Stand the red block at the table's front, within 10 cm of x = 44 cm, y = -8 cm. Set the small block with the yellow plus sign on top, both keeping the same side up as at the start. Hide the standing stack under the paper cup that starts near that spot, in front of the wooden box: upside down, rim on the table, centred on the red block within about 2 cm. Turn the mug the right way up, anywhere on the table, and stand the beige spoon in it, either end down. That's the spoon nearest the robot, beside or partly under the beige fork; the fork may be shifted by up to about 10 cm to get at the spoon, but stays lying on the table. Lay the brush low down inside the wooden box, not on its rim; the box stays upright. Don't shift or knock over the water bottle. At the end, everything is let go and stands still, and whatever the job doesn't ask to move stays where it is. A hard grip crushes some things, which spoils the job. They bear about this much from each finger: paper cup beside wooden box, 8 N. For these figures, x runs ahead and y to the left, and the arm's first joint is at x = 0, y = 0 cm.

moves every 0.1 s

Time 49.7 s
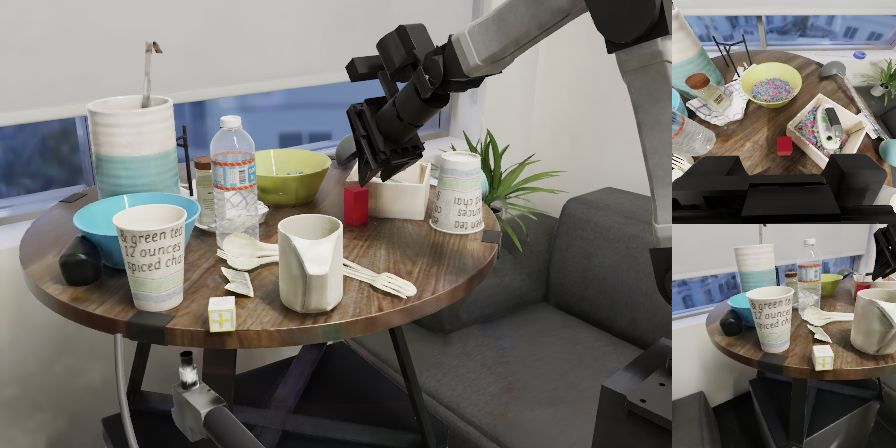C521 R511581505457562565583500555039

hold
hold
hold
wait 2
R497504503500500500500
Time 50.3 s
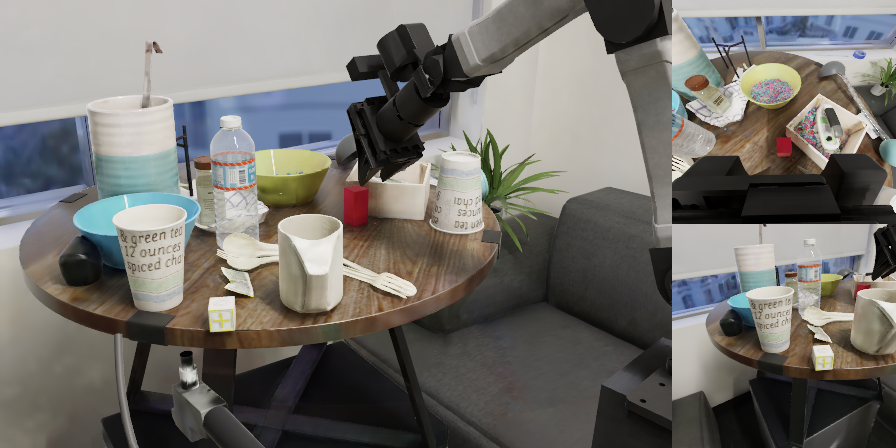C521 R511581505457562565584500555039

R495506508501500501500
R492513513
R490518516
R489521519
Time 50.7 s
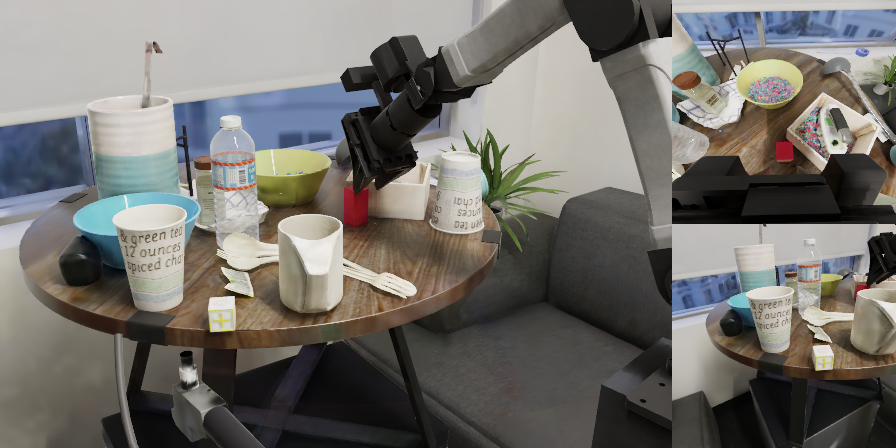C521 R509587509457563565584500555039

R488520520501500500500
R490514517
R491507514
R495500508
